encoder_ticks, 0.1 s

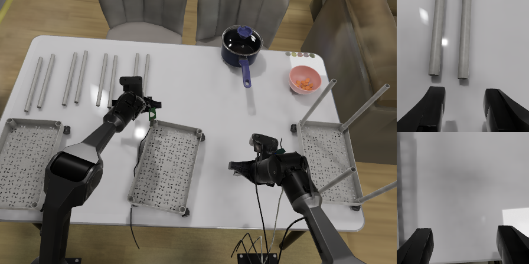R joints 13 80 -62 6 54 24, 288 -188 167, 24 16 -96, -10 -98 -18, 50. L joints -19 136 -108 22 37 -39, 559 162 70, 60 4 -80, 6 -100 -1, 30. Camera -3 -2 919, 48 -4 -88, 5 -100 8
2197,2957,1343,2114,2665,2316,50,1830,3600,814,2299,2472,1605,30

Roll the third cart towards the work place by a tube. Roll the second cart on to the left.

2100,2899,1385,2183,2636,2189,51,1819,3559,877,2308,2446,1599,30
